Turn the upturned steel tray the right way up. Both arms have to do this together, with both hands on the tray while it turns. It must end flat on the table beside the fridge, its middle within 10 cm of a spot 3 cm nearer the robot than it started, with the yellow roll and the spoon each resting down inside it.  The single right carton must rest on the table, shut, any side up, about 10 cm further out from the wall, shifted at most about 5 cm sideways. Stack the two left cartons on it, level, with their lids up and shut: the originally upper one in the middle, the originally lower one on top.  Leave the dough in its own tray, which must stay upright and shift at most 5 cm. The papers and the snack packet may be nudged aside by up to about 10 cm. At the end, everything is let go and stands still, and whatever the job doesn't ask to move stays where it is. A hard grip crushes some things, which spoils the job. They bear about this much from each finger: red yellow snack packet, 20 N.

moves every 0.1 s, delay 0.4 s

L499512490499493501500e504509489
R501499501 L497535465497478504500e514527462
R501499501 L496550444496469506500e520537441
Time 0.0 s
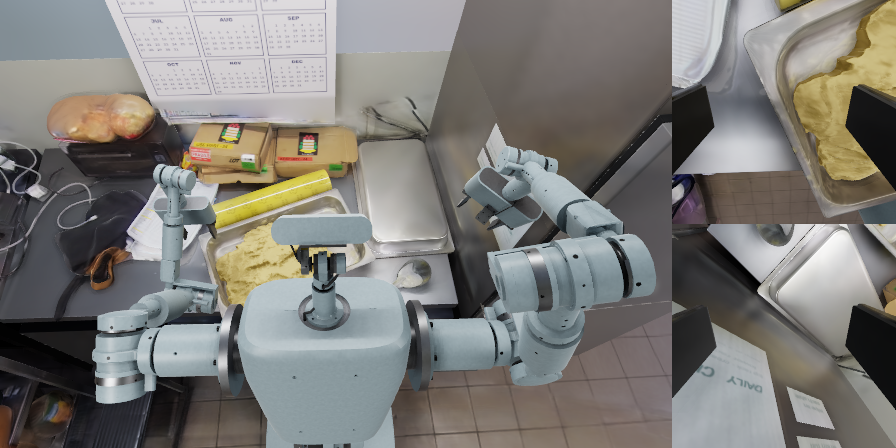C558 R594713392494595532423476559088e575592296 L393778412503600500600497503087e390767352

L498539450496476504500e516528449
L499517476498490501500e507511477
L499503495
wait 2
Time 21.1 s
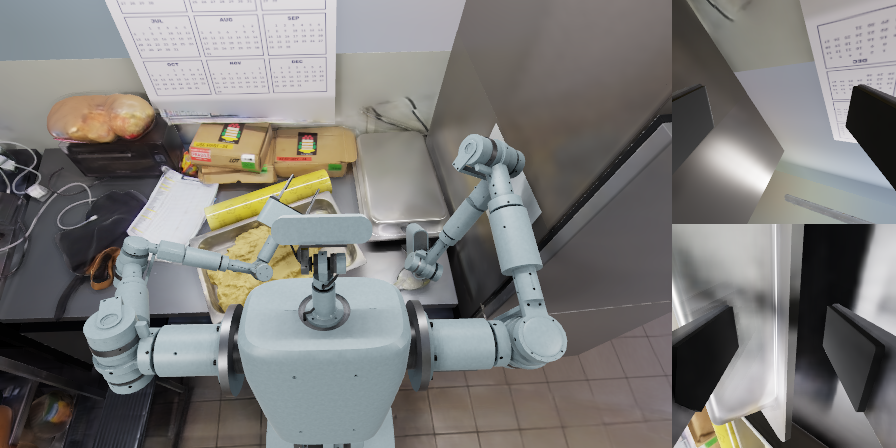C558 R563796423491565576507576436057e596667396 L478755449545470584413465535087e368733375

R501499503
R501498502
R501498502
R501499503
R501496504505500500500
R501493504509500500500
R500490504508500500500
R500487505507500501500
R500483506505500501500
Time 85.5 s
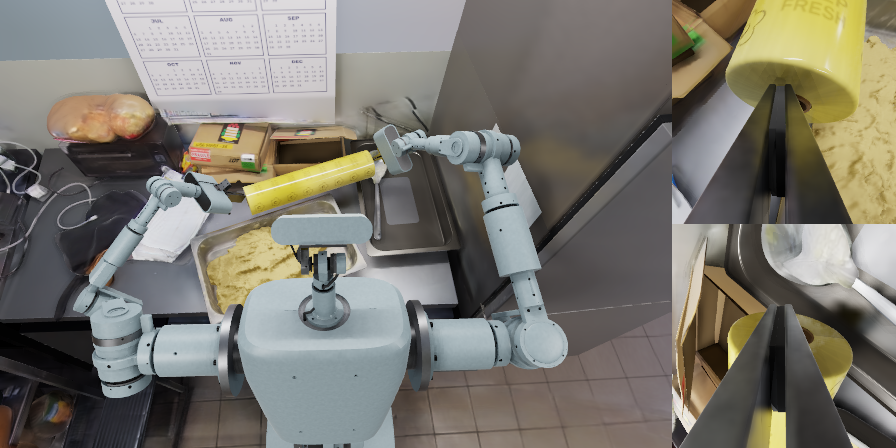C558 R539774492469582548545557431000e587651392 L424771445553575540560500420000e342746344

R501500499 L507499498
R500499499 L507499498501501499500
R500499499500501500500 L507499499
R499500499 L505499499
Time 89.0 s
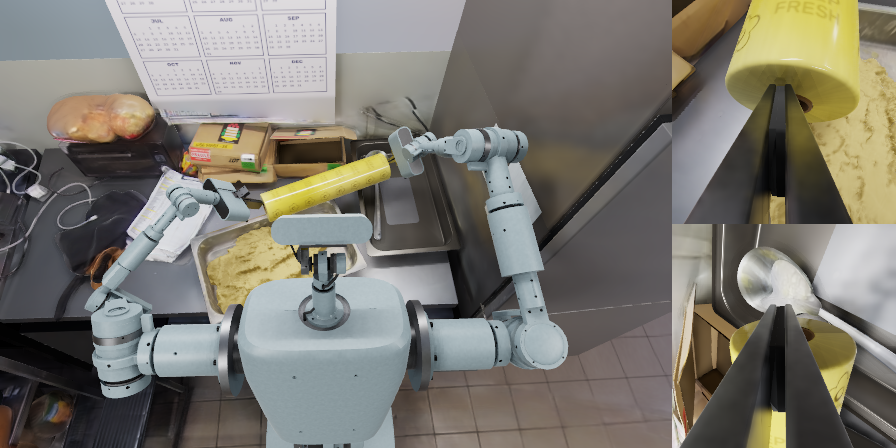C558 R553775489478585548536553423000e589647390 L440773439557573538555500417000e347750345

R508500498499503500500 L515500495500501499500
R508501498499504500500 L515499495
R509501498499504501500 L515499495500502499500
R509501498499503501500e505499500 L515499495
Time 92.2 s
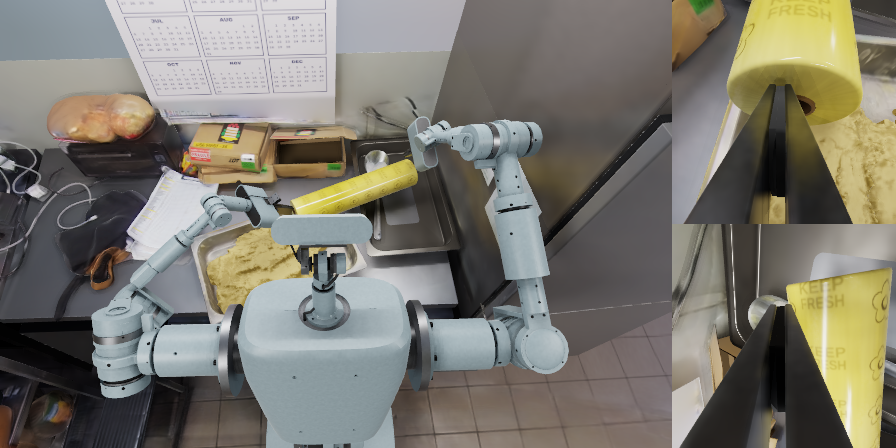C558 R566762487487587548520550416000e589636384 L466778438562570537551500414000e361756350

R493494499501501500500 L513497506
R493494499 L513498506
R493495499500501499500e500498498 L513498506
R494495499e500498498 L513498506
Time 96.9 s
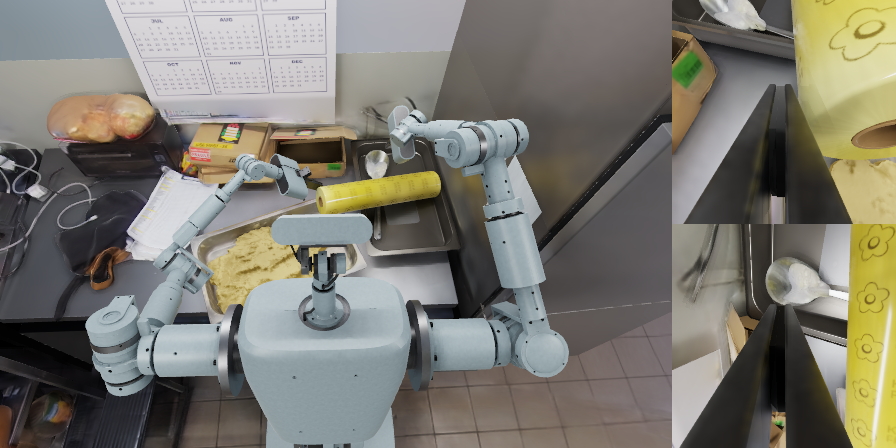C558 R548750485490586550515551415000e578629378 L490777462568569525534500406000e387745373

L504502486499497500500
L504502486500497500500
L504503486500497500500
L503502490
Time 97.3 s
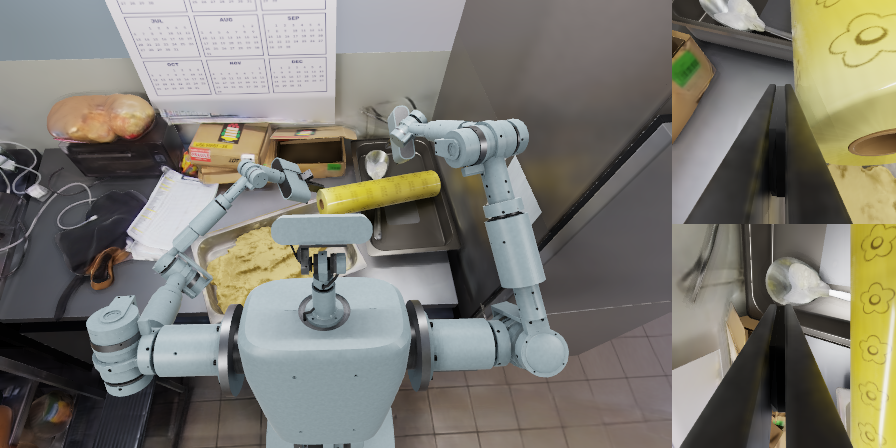C558 R548750485490586550515551415000e578629378 L491777458567569528538501408000e386748371

L503502490500498500500
L504502488500497500500
L505502486500497500500
L504502487500497500500
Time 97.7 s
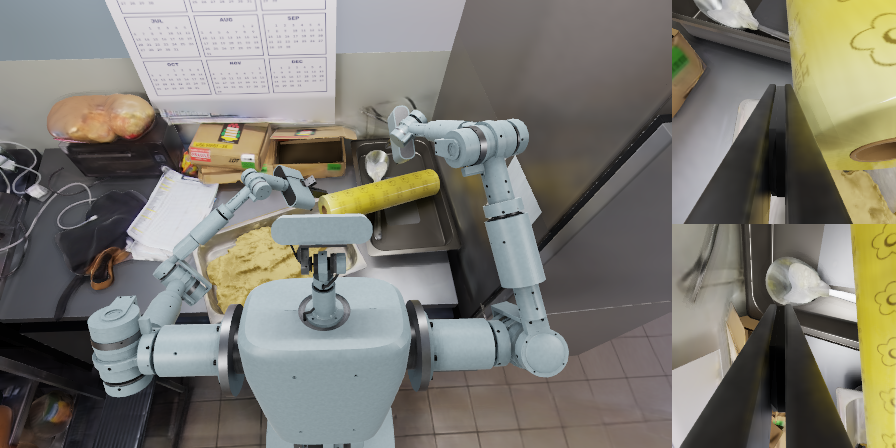C558 R548750485490586550515551415000e578629378 L493778452565569531542500409000e386752367

L504502486500497500500
L504502486500497500500
L505502486500497500500
L503502490
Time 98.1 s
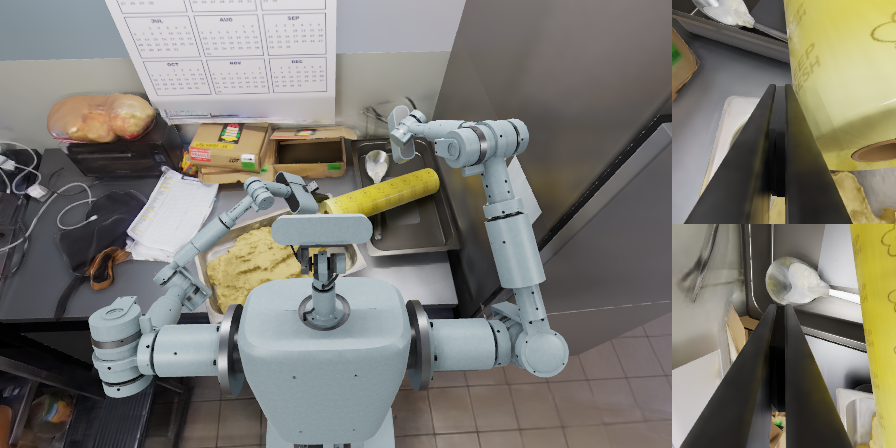C558 R548750485490586550515551415000e578629378 L495778448564569534546500411000e386754364

L503502491500498500500
L505502488500496500500
L506502487500496500500
L507502486499497500500
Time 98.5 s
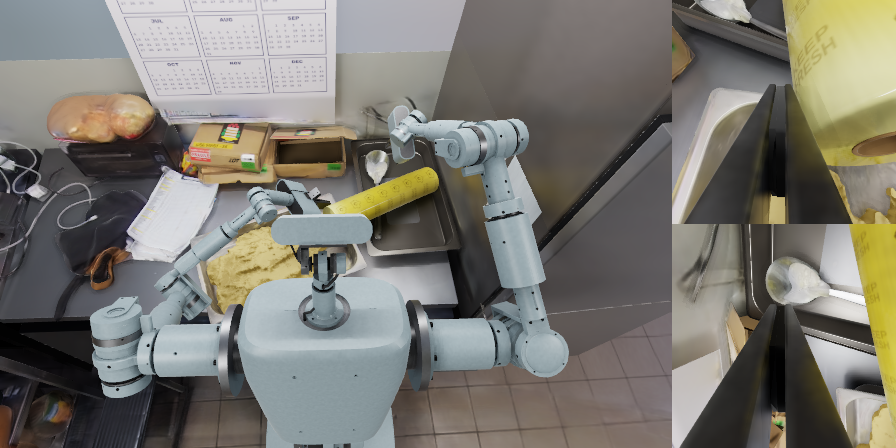C558 R548750485490586550515551415000e578629378 L496779442562569537550500414000e386758360

L506502486499497500500
L506502487500497500500
L506502487500497500500
L504501490
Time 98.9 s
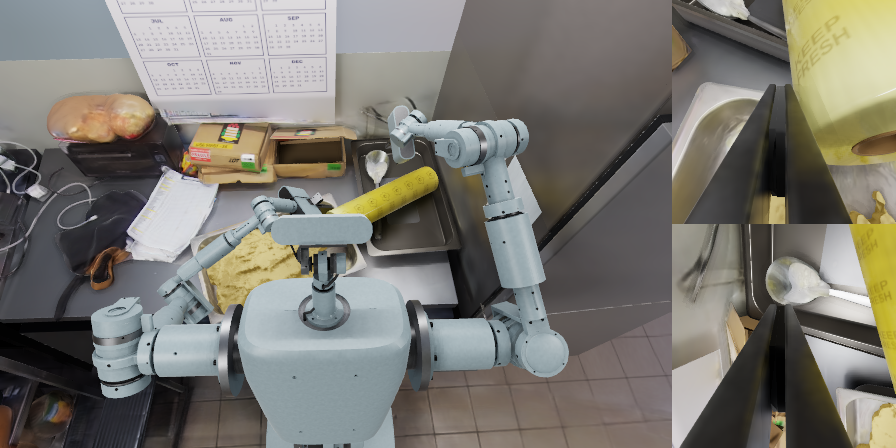C558 R548750485490586550515551415000e578629378 L498779437560569540556500417000e388761357

L505502490500498500500
L506502489500496500500
L507502487500497499500
L508503487500497499500
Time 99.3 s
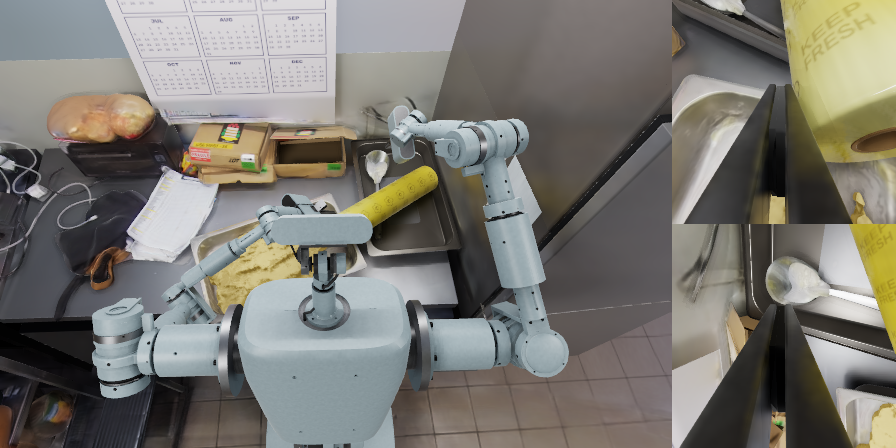C558 R548750485490586550515551415000e578629378 L501780433558570542559500419000e391764354

L507503487500497500500
L507502487500497500500
L507502487499497500500
L505502490499498500500
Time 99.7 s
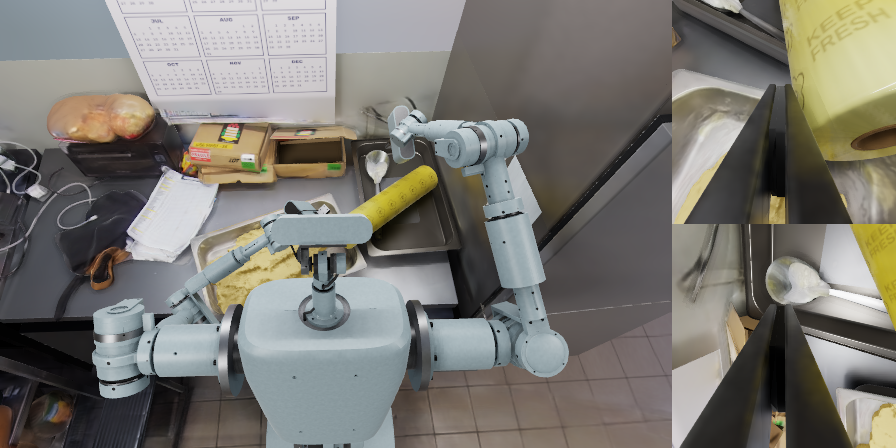C558 R548750485490586550515551415000e578629378 L503781428556569546563500423000e393767351

L505500490500498500500
L505499488500497500500
L505499486500497500500
L504499486500497500500
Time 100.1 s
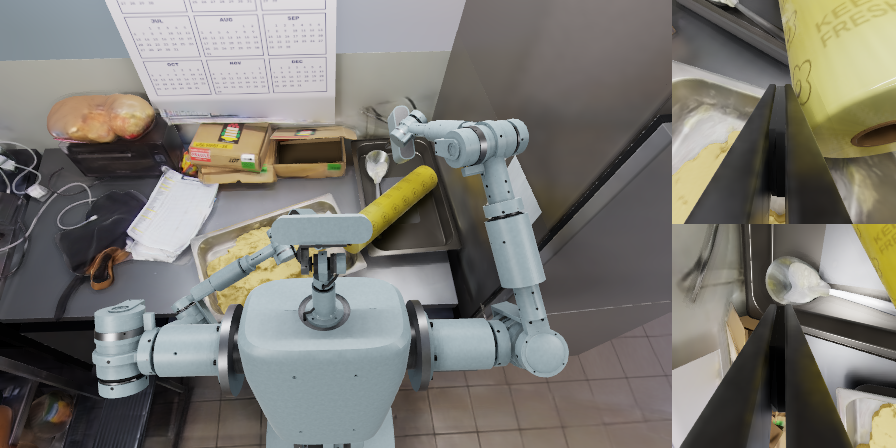C558 R548750485490586550515551415000e578629378 L506781423554569548566500425000e397769347

L505499486500497500500
L505500487500497500500
L504500489
L489486483
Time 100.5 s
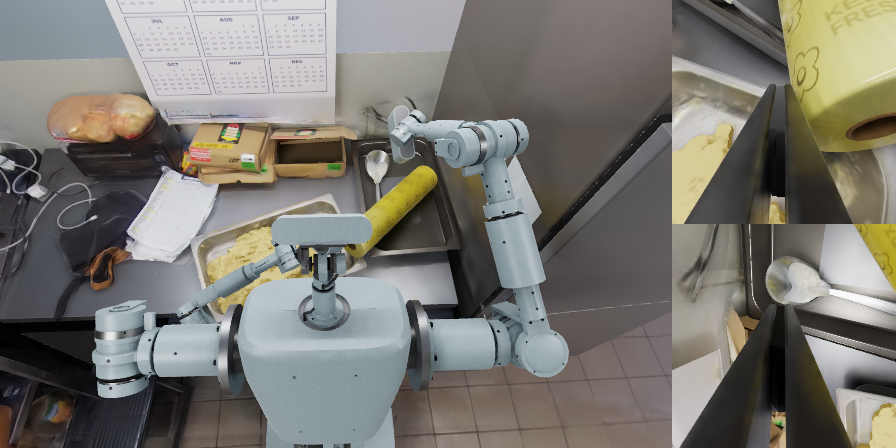C558 R548750485490586550515551415000e578629378 L508781418551569551570500429000e400771344

L474473476
L484482485
L497496497
hold
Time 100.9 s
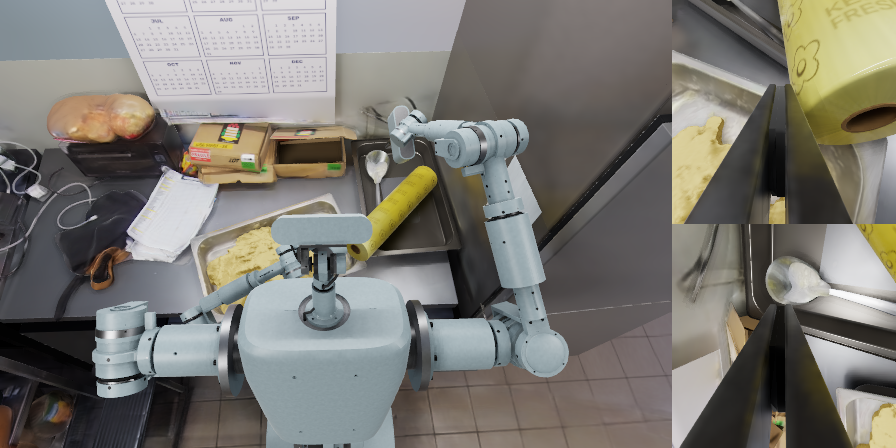C558 R548750485490586550515551415000e578629378 L508778411550570552572500430000e402772341

hold
L502503496500498500500e502502496
L508509485501496499500e504506488
L515514472503495499500e504509480
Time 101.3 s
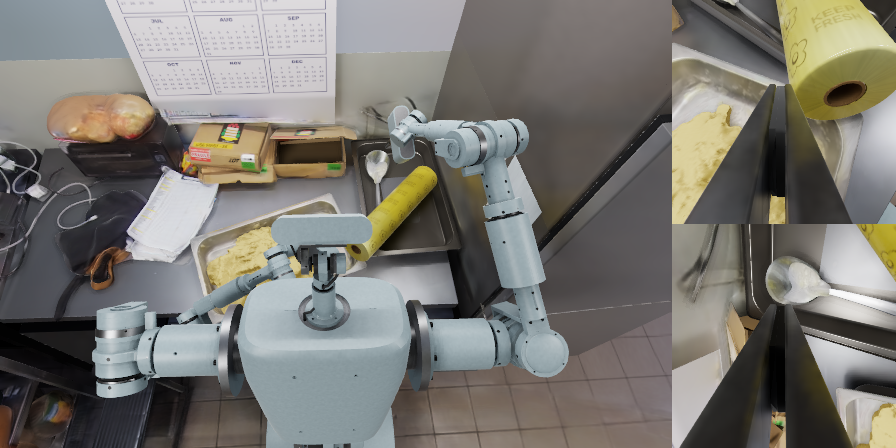C558 R548750485490586550515551415000e578629378 L503773407550569552572500430000e401773339

L518514464503495498500e506510476
L518509464503496497500e505509477
L512505474502498497500e503506485
L505502488e501502494
L500501498
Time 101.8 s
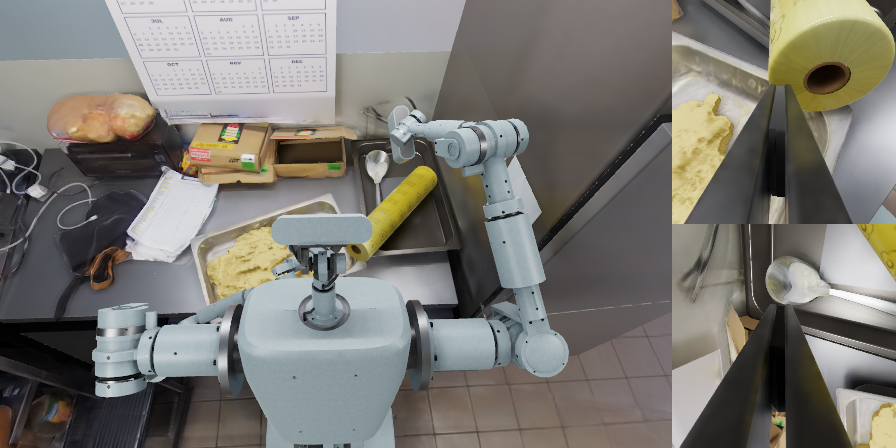C558 R548750485490586550515551415000e578629378 L508778398547567558577501436000e402776334

hold
hold
hold
L504500505
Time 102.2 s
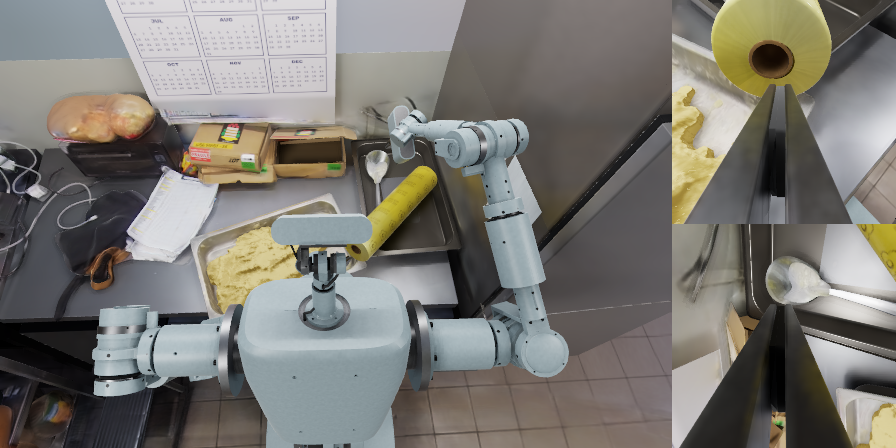C558 R548750485490586550515551415000e578629378 L512779391548564560578500437000e403777330

L507500510
L507501512
L508500511
L508499511
L508499512
L506500510
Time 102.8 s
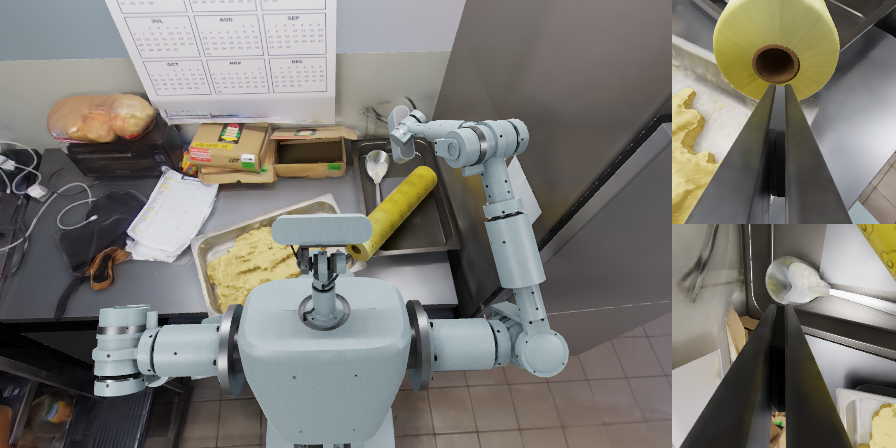C558 R548750485490586550515551415000e578629378 L514780394548564560578500438000e404777331

L507501507500498500500
L510502506500496500500
L513501506500496500500
L513501506500496500500
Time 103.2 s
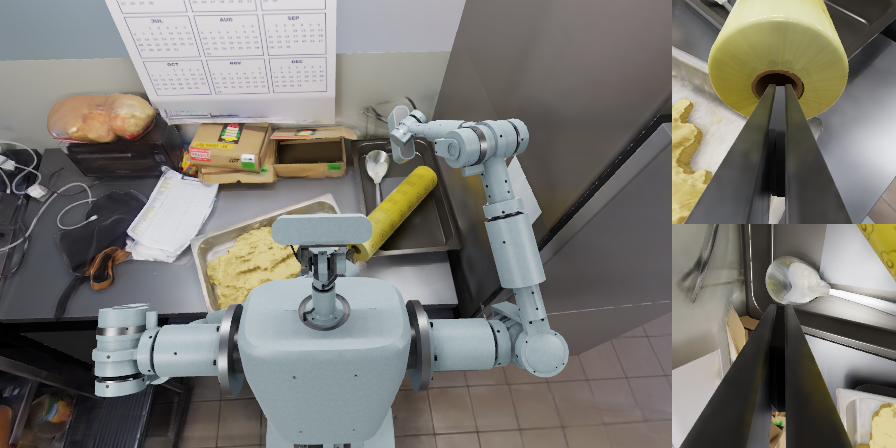C558 R548750485490586550515551415000e578629378 L517780398548564560578500438000e407776334

L512502507500496500500
L512502506500496500500e512493511
L510501505e508493513
L509500507501499501500
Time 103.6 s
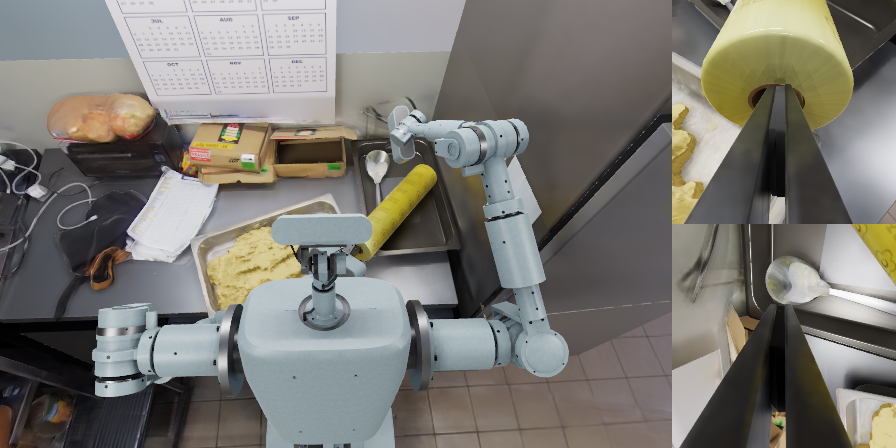C558 R548750485490586550515551415000e578629378 L521781402544564563582500443000e413774335

L509501509
L510500509500499500500
L510500510500498500500e506491516
L510500510e505489518
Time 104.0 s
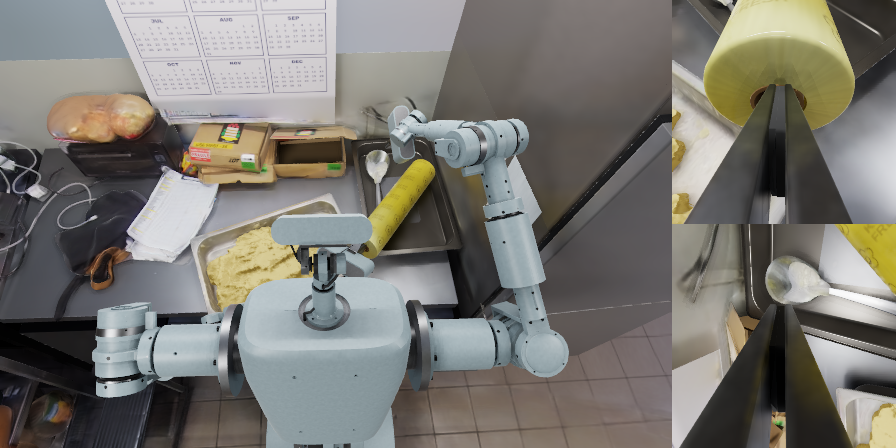C558 R548750485490586550515551415000e578629378 L526782404541565564584500446000e418772338

L510499511501499500500
L508500508
L509500506
L511500506e505489516
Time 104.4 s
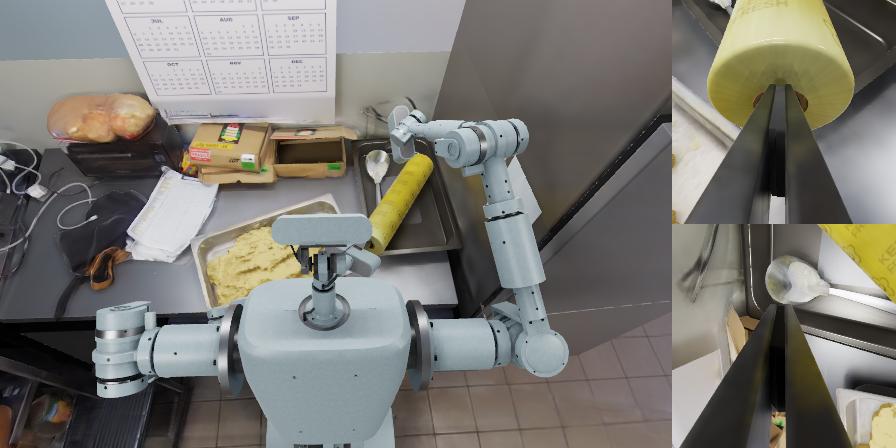C558 R548750485490586550515551415000e578629378 L531782408540565565585500448000e422770342

L511500507e504487520
L511498509
L512498508
L512500507
